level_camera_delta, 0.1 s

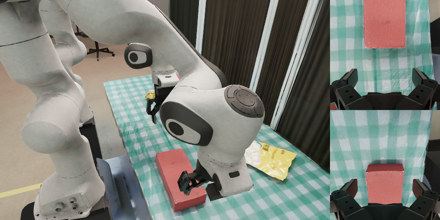R 100 486 377, -8 97 24, -96 -1 -29, 85. L 3 486 694, 5 98 -19, -96 -1 -29, 85. Camera 654, 0 53 85, 100 0 0

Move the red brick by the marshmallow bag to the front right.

done
